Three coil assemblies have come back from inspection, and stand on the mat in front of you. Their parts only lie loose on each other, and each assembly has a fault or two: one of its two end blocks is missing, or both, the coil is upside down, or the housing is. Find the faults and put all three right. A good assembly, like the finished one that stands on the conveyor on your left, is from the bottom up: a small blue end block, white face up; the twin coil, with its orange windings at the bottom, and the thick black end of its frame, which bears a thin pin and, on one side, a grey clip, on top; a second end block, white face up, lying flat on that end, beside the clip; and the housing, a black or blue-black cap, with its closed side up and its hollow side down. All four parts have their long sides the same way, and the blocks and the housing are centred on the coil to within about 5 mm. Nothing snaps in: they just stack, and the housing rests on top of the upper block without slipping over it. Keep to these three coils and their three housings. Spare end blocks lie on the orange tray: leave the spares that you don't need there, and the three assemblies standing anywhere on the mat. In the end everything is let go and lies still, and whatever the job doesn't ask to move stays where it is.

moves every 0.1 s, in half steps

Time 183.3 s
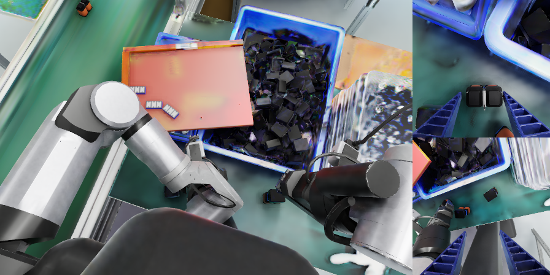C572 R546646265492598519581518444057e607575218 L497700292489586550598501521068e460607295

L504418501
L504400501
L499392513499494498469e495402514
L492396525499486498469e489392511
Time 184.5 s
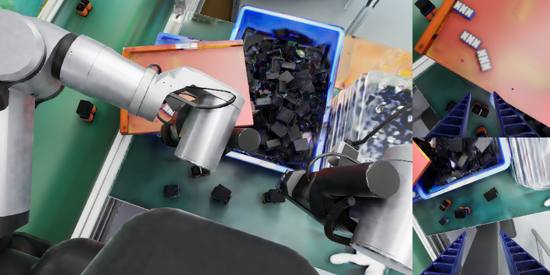C572 R546646265492598519581518444057e607575218 L486661311473588539581500558038e445575299

hold
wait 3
L496500509500494500500
L489502520500488500500
L485504527498484499500
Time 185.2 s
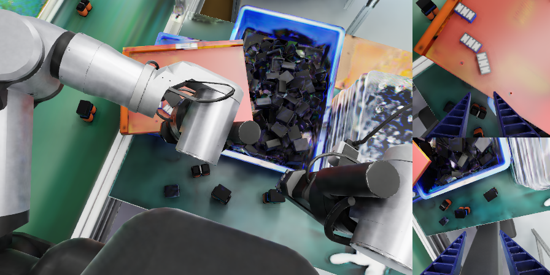C572 R546646265492598519581518444057e607575218 L485661313472589537578499562038e444575299

L486504518498488501500
L486504518498486501500e499486496
L483506521498486501500e499486496
L482502532500484500500
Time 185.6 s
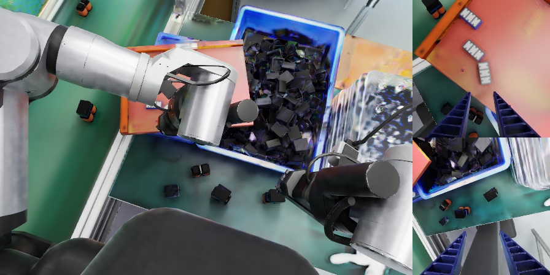C572 R546646265492598519581518444057e607575218 L483661318469589533572500569038e443574299

L483504528498484499500
L485504521498486499500
L488514516500488500500
L490522515500490500500
